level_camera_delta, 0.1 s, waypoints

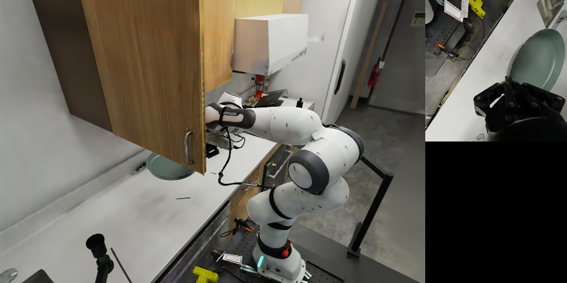R -59 639 907, -41 91 -4, -91 -42 -5, 3. Camera 1145, 0 51 86, 100 0 0

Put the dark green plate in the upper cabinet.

R527422508503509499497
